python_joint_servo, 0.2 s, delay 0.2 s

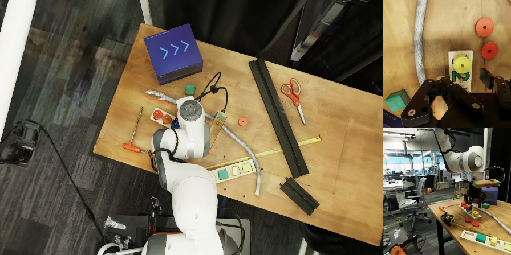R joints -15 18 15 -127 -9 143 -60, 549 -6 60, -1 -3 -100, -91 42 0, 56. Camera 332 -14 1374, 17 1 -99, 6 -100 0
arm.servo_j([-0.270, 0.310, 0.261, -2.214, -0.151, 2.493, -1.039])
arm.gripper.move(0.056)

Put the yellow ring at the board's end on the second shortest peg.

arm.servo_j([-0.302, 0.321, 0.268, -2.236, -0.121, 2.539, -1.107])
arm.gripper.move(0.055)
